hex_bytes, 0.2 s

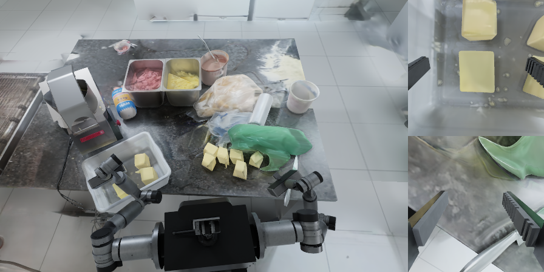R 351 1213 500, -10 88 46, 82 -19 55, 53. L -507 1122 490, -23 91 34, 83 0 56, 91. Camera 1313, -2 83 55, 100 3 0

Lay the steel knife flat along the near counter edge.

7857D88898CD6C29526F9800800800800800800000
